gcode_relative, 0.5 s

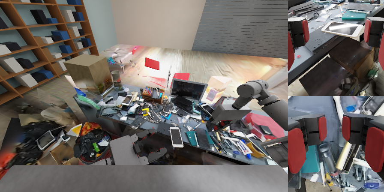R 551 -545 32, 7 0 -100, 1 -100 0, 40. L 414 -83 130, 48 -82 -33, -88 -43 -21, 106. Base. Camera 131 1 756, 75 0 -66, 0 -100 0

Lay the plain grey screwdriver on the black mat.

T1 G91 G1 X1.9 Y-7.5 Z-1.7 A-0.4 B-0.3 C0.0 S37.6
M100 (base) 0.2 0.1 0.0
